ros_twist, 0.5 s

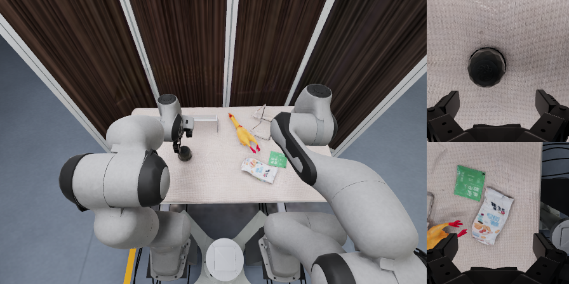R 335 -254 314, 2 1 -100, -100 2 -2, 85. L 430 223 164, -1 0 -100, -100 -1 1, 85. Camera -126 37 1099, 52 2 -85, 1 -100 -1

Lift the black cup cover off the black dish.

right_twist: {linear: {x: 0.000, y: 0.000, z: 0.000}, angular: {x: 0.00, y: 0.00, z: 0.00}}
right_gripper: {position: 0.085}
left_twist: {linear: {x: 0.027, y: -0.009, z: -0.062}, angular: {x: 0.00, y: 0.00, z: 0.00}}
left_gripper: {position: 0.085}
